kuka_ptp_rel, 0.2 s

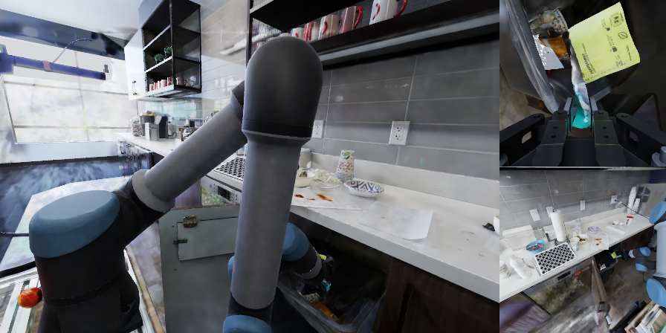R joints -226 -39 135 -217 -62 -112, 525 -178 -166, 67 0 -75, 72 -26 64, 17. Camera 18 -424 294, 63 75 -22, 77 -64 3

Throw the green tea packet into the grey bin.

PTP_REL {A1 6.96, A2 4.07, A3 -5.51, A4 -0.88, A5 -4.20, A6 6.25}
GRIP(0.0)
